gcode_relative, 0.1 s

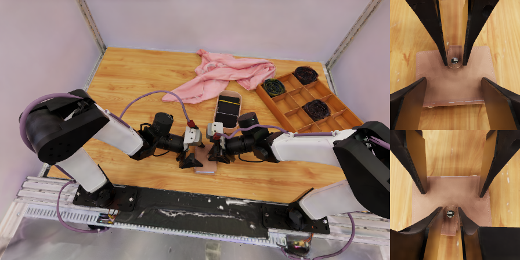R 174 -27 45, -6 85 -52, 100 7 0, 20. L 175 5 43, 1 -93 -36, -100 -1 0, 70. Camera -116 -3 714, 50 5 -86, 11 -99 0

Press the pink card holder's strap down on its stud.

T1 G91 G1 X-0.4 Y0.3 Z0.2 A0.0 B0.0 C0.0 S16.9
T2 G91 G1 X0.2 Y-0.5 Z0.2 A-0.2 B-0.1 C0.0 S70.1
